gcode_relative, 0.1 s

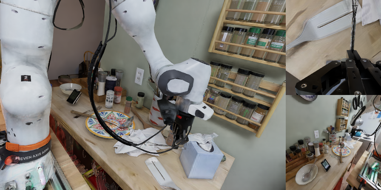R 426 -282 117, 2 -1 -100, 65 76 0, 6. Camera -88 -514 523, 69 62 -38, 71 -68 18

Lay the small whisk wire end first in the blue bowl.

G91 G1 X-0.1 Y-0.2 Z-1.0 A0.0 B0.0 C0.0 S0.0
